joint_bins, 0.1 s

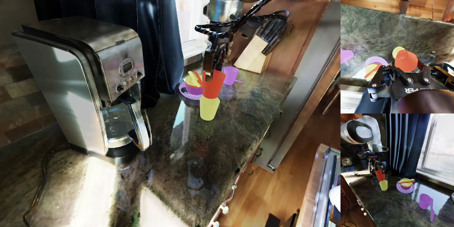R joints -5 -10 9 -131 0 123 -5, 495 34 192, 2 -2 -100, -15 99 -3, 76. Camera 242 518 426, 55 -58 -60, -73 -68 0

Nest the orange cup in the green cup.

127 129 127 128 128 129 127 106
